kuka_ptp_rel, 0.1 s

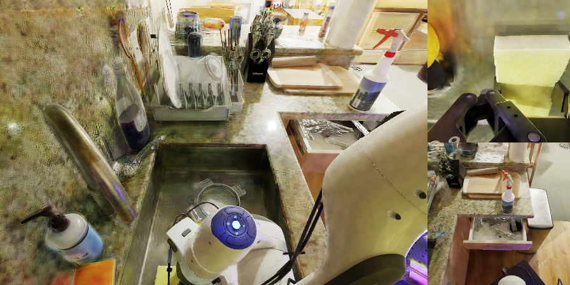R joints 54 55 0 -98 0 173 -1, 430 589 27, 20 27 -94, -81 58 -1, 59. Camera 265 615 662, 58 -44 -68, -59 -81 2

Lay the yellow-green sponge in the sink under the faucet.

PTP_REL {A1 -0.06, A2 0.54, A3 0.03, A4 0.47, A5 -0.01, A6 0.08, A7 -0.05}
GRIP(19.7)
